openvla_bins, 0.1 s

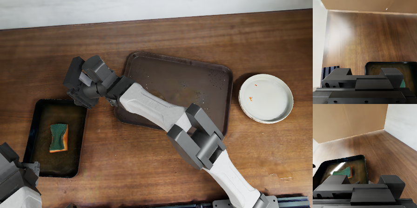R -258 -15 866, -85 10 51, 17 -87 46, 28. L -378 220 783, -54 19 82, 4 -97 25, 29. Camera 884, -2 -36 -93

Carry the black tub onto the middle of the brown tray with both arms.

127 128 130 128 128 128 106 128 128 128 128 128 128 109
